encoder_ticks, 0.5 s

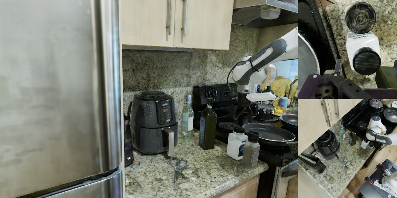R joints -8 -7 -8 -130 -1 126 -9, 484 -142 200, 1 -2 -100, 14 99 -2, 83. Camera -160 655 522, 91 -37 -21, -37 -93 1
1958,1973,1956,564,2032,3480,1950,83

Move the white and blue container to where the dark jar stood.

1963,2004,1957,583,2051,3485,1950,84
